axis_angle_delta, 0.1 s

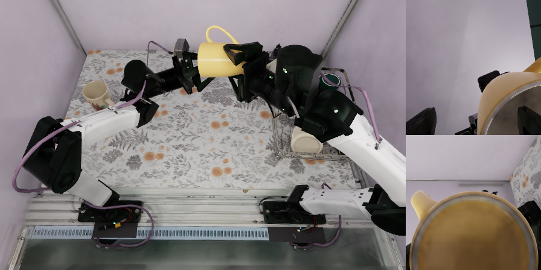R 247 -60 434, 77 60 -20, -11 -18 -98, 74. L 285 -19 387, 16 -94 29, -25 25 94, 62. Camera -186 7 846, 50 -1 -87, 1 -100 1

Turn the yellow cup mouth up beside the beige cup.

right position: 0.1 0.2 0.1; rotation: 0.85 -0.52 0.06 0.7; gripper: 3.3
left position: 0.4 -0.4 -0.6; rotation: 0.79 0.12 0.61 1.9; gripper: 2.2
